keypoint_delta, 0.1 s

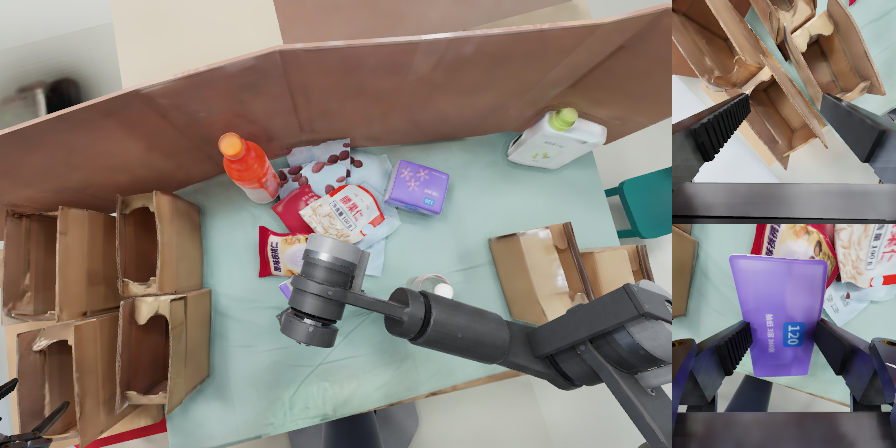R -47 677 -69, -7 100 -2, 83 6 55, 59. L -467 565 -206, -4 96 26, 87 16 -47, 75. Camera 868, 0 99 12, 100 0 0

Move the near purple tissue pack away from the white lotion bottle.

R474507444526503494491496514
